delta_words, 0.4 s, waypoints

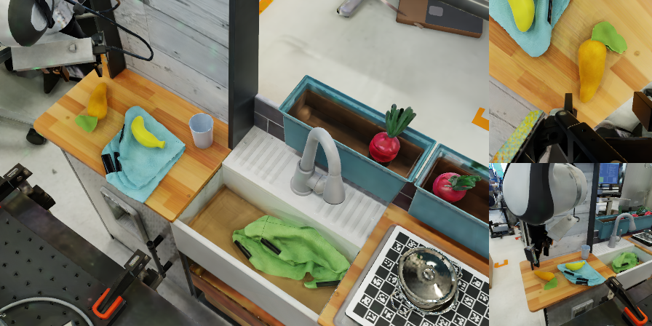R -326 766 685, 5 99 9, -99 6 -12, 61. Camera 876, 0 85 53, 100 0 0

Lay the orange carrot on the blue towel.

R right 8 down 62 near 8 tipnear 5 cw 1 tipleft 3 close 1
